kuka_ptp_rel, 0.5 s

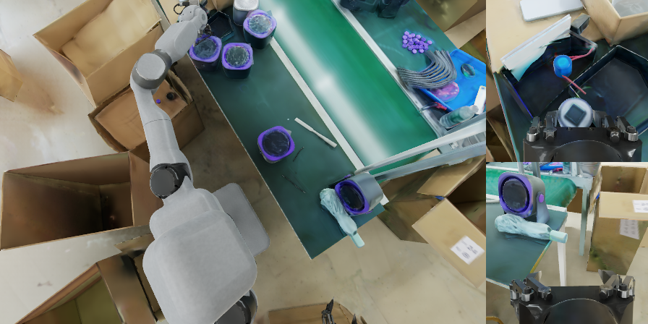R joints -133 52 110 123 49 -34 -53, 291 -445 161, 74 31 -60, 38 -92 -1, 88. L joints 133 14 -73 -43 -145 37 -32, 414 897 47, 22 46 -86, 91 -42 0, 53. Camera 134 -4 1133, 11 19 -97, 87 -50 0

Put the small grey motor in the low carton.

R: PTP_REL {A1 -4.43, A2 -0.60, A3 0.92, A4 0.00, A5 3.21, A6 2.64, A7 2.41}
L: PTP_REL {A1 -15.41, A2 -9.58, A3 -3.81, A4 -14.38, A5 13.41, A6 -2.73, A7 -11.58}
L: GRIP(12.0)
